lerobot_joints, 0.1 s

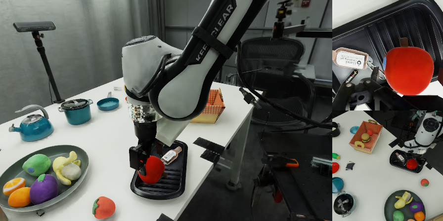R joints 8 26 -8 -123 3 149 21, 566 -1 66, -1 -2 -100, 38 92 -2, 88. Camera 461 407 472, 13 -87 -48, -99 -13 -3
{"j1.pos": 8.1, "j2.pos": 26.0, "j3.pos": -7.9, "j4.pos": -123.0, "j5.pos": 3.5, "j6.pos": 148.9, "j7.pos": 21.0, "grip.pos": 99}

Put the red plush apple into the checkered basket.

{"j1.pos": 6.7, "j2.pos": 29.3, "j3.pos": -6.4, "j4.pos": -122.0, "j5.pos": 5.0, "j6.pos": 151.6, "j7.pos": 19.9, "grip.pos": 100}
